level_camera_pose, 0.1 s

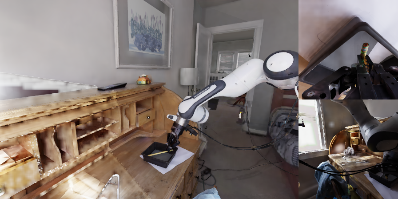R 110 480 797, -42 90 -13, 24 -3 -97, 8. Camera 537, 0 21 98, 100 1 0
R528620449458590487524497403008

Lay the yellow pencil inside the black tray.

R528625451458590489523499403000
